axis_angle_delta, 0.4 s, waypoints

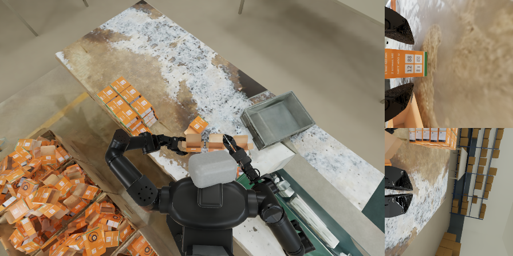R 352 -111 324, 86 50 -10, 51 -85 17, 3. L 360 109 27, -1 -73 -68, 100 0 0, 70. Camera -9 51 1334, 37 2 -93, 4 -100 -1

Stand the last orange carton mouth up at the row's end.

right position: 0.0 0.0 0.0; gripper: 0.3
left position: 0.8 3.6 2.9; rotation: 0.13 0.02 0.99 5.8; gripper: 7.0
